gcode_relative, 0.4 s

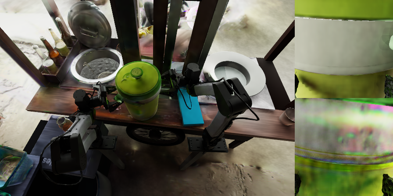R 255 -39 209, -20 98 -3, 97 20 10, 90. L 194 174 209, 34 -94 2, -94 -34 0, 94. Camera -251 -3 855, 55 4 -83, 3 -100 -3

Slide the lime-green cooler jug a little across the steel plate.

T1 G91 G1 X0.1 Y0.1 Z1.5 A0.3 B-0.6 C0.3 S90.2
T2 G91 G1 X-0.1 Y0.0 Z0.3
